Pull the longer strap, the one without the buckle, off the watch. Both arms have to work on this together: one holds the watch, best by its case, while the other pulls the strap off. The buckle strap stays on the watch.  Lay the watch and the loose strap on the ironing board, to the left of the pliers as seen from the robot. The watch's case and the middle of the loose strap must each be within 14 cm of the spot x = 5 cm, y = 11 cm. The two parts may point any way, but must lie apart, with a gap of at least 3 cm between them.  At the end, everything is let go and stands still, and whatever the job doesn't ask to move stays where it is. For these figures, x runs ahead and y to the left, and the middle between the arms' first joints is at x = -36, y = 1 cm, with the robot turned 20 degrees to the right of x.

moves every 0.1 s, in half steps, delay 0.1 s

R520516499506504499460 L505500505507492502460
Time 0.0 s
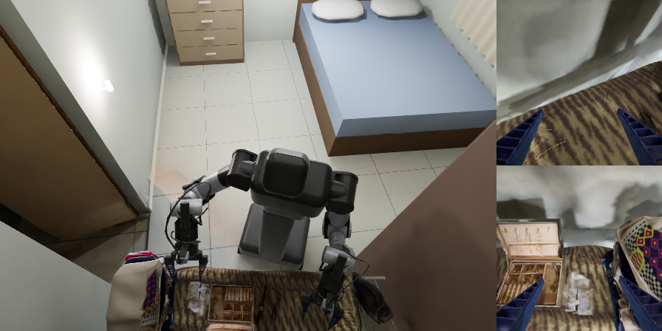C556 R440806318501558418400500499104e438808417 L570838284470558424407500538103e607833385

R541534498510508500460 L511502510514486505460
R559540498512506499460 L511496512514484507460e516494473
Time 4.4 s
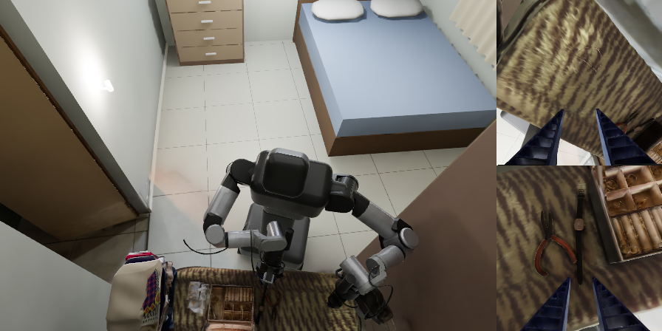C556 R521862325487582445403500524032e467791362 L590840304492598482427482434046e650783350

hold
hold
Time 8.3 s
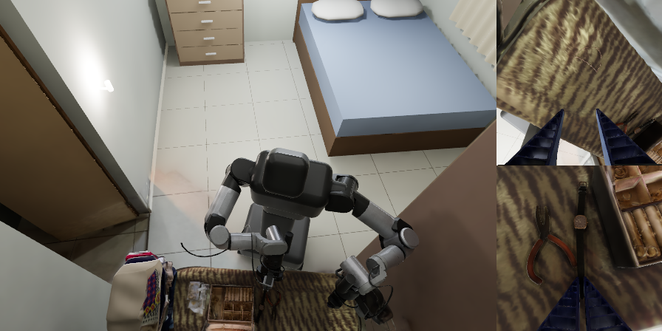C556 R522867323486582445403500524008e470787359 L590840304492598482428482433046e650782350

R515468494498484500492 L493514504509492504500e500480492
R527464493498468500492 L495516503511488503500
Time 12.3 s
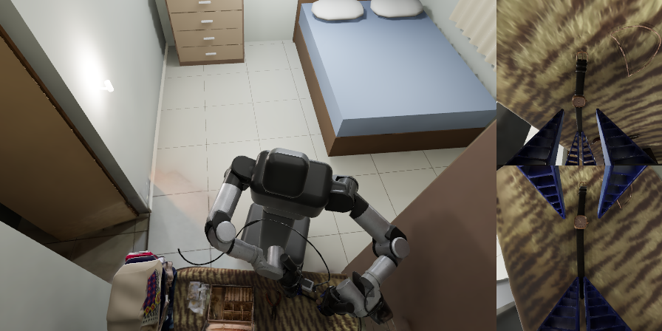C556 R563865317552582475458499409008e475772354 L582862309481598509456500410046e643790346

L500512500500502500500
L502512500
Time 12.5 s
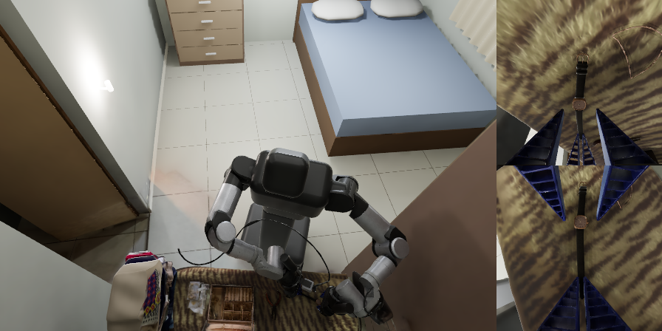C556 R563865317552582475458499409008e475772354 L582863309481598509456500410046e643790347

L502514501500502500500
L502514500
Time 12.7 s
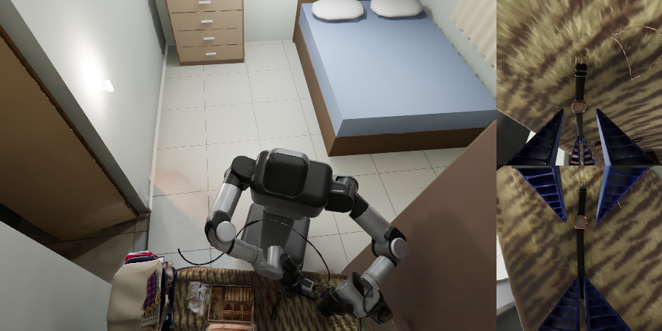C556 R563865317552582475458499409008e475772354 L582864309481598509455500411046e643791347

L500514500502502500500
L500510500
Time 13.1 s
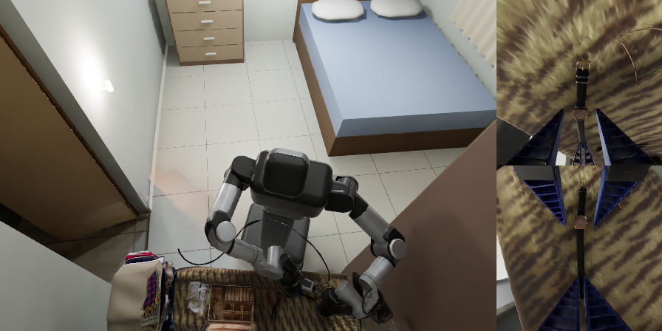C556 R563865317552582475458499409008e475772354 L582867309482598511454501411046e642792347

hold
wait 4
L500500500500502500460
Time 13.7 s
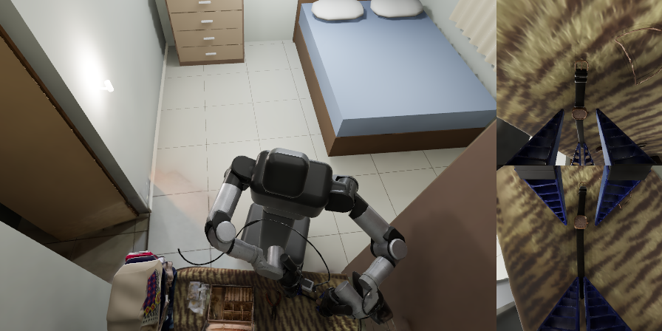C556 R563865317552582475458499409008e475772354 L582867309482598510454501411046e642792346

L500500500500502500460
L500500500500500500470
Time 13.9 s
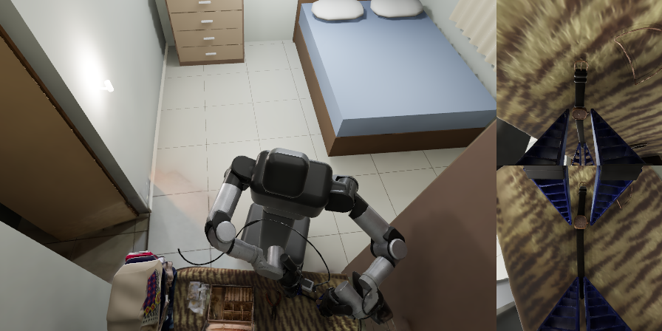C556 R563865317552582475458499409008e475772354 L582867309482598510453501412025e642792346

L500500500500500500482
L500500500500500500482
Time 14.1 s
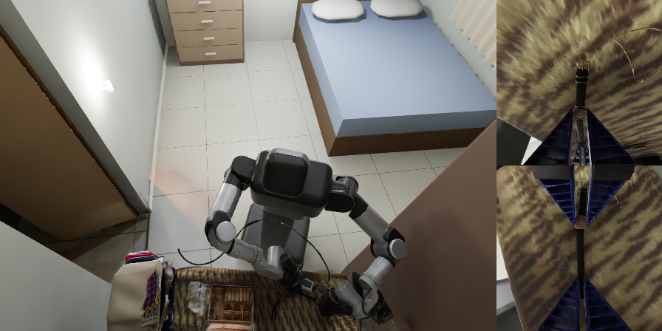C556 R563865317552582475458499409008e475772354 L582867309482598510453501412019e642792346

L500500500500500500482
R494500501
R491500504
R480502509
R474504511
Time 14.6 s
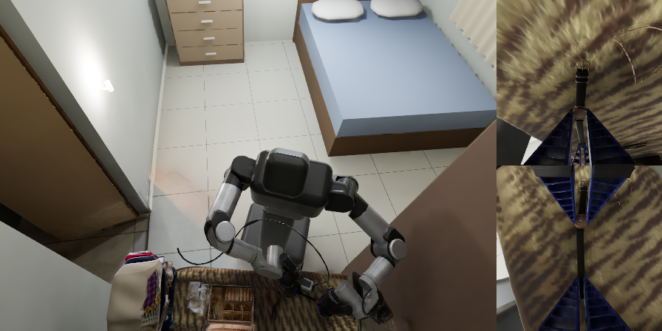C556 R562865318552582475458499409008e474772354 L582867309482598510453501412019e642792346

R471510515 L500502500
R473512517
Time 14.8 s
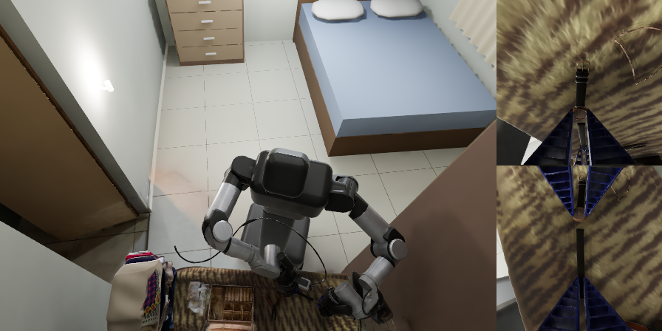C556 R559865318552582475458499409008e471772355 L582867309482598510453501412019e642792346

R475512514 L500502500
R485506508
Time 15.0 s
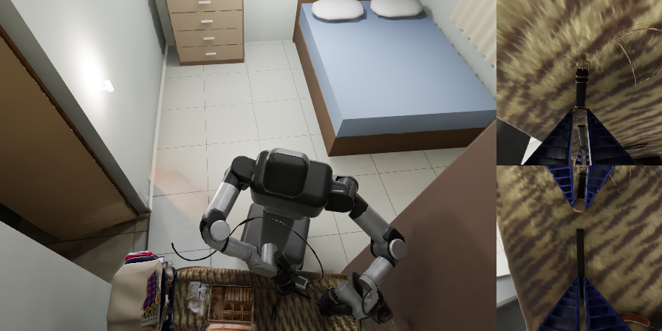C556 R556867320552582475458499409008e469772356 L582867309482598510453501412019e642792346

R489506507e483516508 L500504500
R489508507e483518508
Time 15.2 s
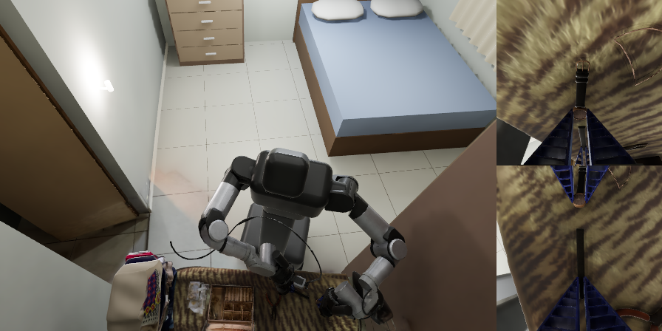C556 R555867320552582475458499409008e467773357 L582867308482598510453501412019e642792346

R487508507
R489504507
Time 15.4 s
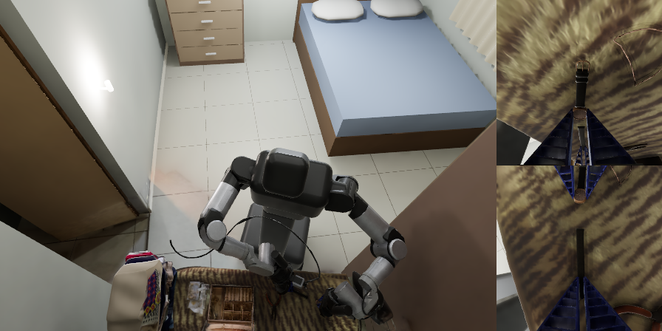C556 R554868321552582475458499409008e466774357 L582867308482598510453501412019e642792346

R491506506 L500504502
R489508507 L500504502
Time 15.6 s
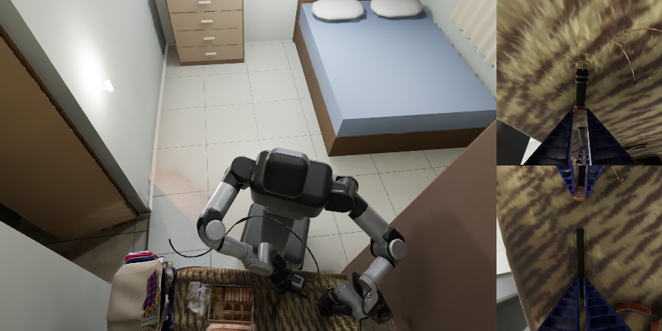C556 R553868321552582475458499409008e465774358 L582867308482598510453501412019e642792346

R491506506
R495504503
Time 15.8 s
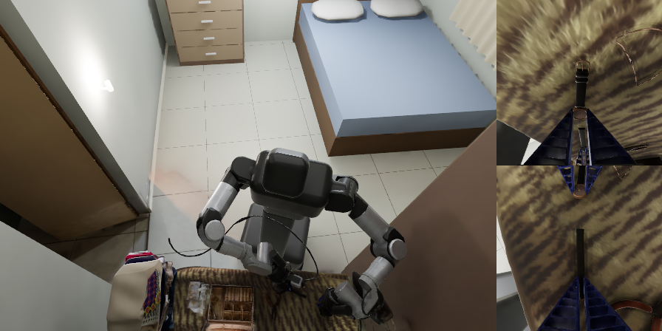C556 R552869322552582475458499409008e465775358 L582868309482598510453501412019e642792346

hold
hold
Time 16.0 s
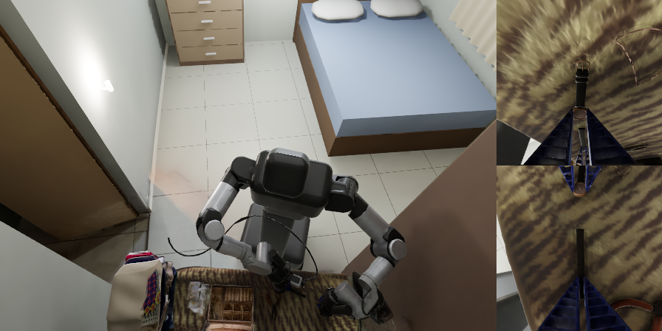C556 R552869322552582475458499409008e464775358 L582868309482598510453501412019e642793347

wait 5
R500504500 L500504500
R500506500 L500508500
R500508500 L500508500
R502510501 L500508500
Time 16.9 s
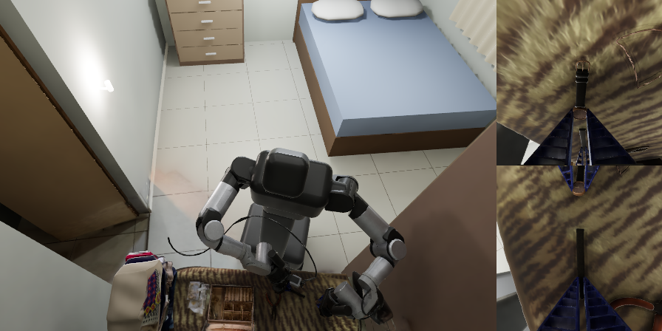C556 R552870322552582475458499409008e464775358 L582869309482598510453501412019e642793347

R502510501 L500508500
R500500500 L500500500
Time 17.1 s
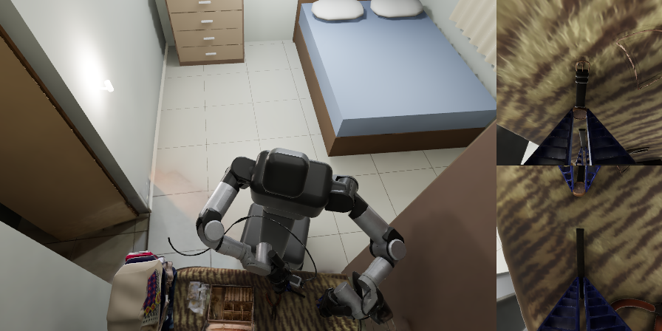C556 R552870322552581475458499409008e464776358 L582869308482598510453500412019e641793347

R500500500 L500500500
R500500500 L500498500
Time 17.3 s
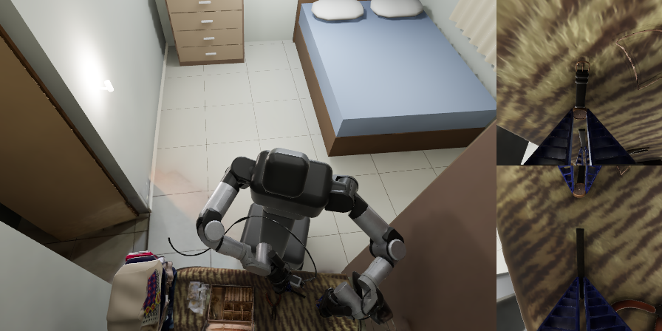C556 R552870322552581475458499409008e464776358 L582869308482598510453500412019e641793347

L500496500
L500496502
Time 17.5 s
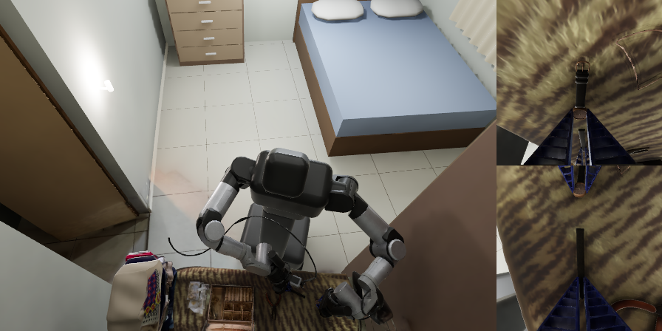C556 R552870322552582475458500409008e464776358 L582869308482598510453500412019e641793347

L500496500
L500496500
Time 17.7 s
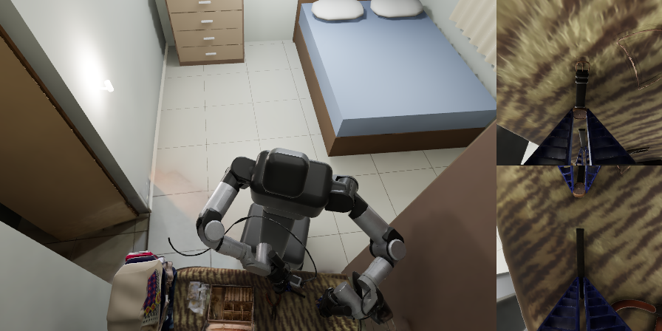C556 R552870322552582475458499409008e464776358 L582869309482598510453501412019e641793347

hold
R500500498500500500521 L500496500500500500520
R500500498500500500521 L500496498500500500520
R500500500500500498515 L500498498500500500516
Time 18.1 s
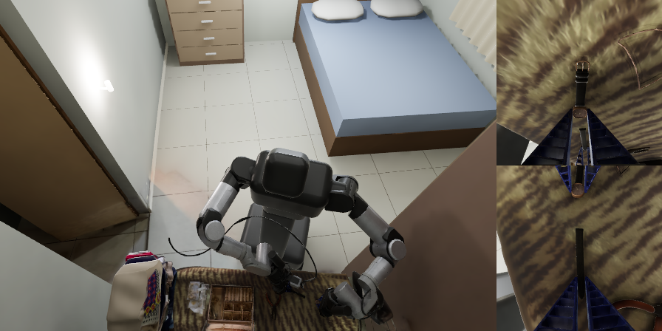C556 R552870321552582475458499409019e464776358 L582869309482598511453501412029e641793347

hold
hold
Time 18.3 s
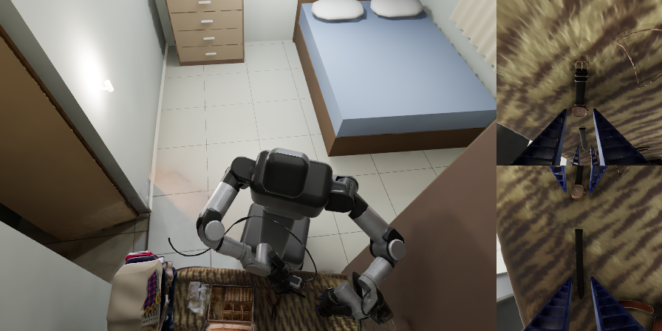C556 R552870321552581475458499409027e464776358 L582869309482598511453501412038e641793346

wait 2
R499474502 L502474500
R497448503 L504448499
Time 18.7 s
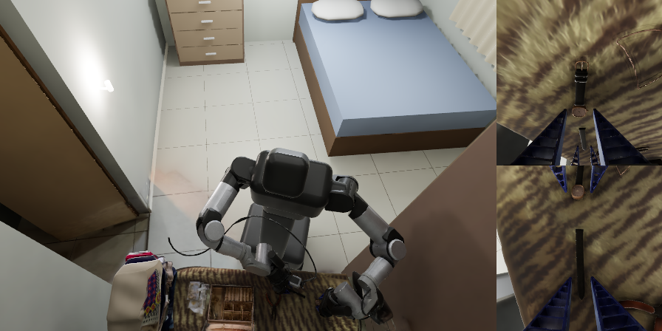C556 R551869323552582476458500409028e463774358 L582867309482598511453502412038e642792346

R496430499 L504436493
R490432500 L507440494
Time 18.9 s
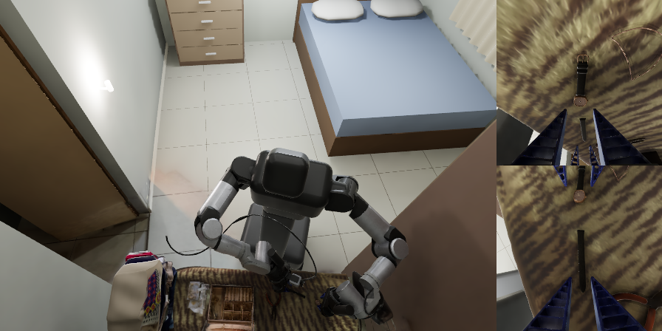C556 R551863323552582476458500409028e461770359 L583860308482598511453501412038e643789346

R484434504 L513440493
R481436507 L516440490
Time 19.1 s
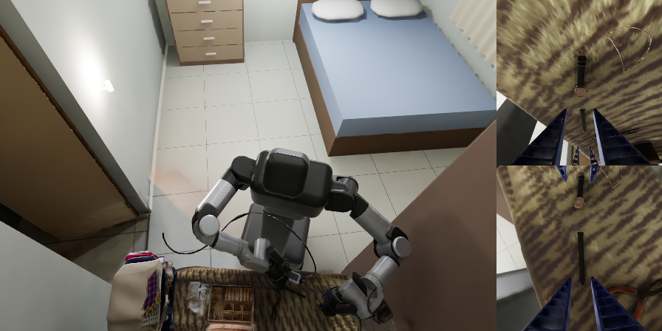C556 R549858323552582476458500409028e460767360 L584856308482598511453501412038e644787345

R490460502e480486511 L510466491
R500484498e493504504 L503492497
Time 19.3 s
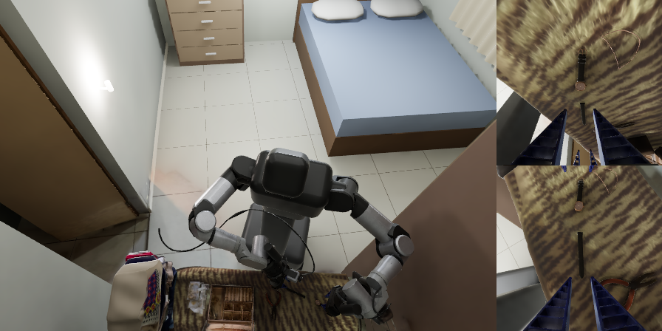C556 R547852324552582475458499409028e457763361 L585850307482598510453501412038e645784345

R504496499
hold
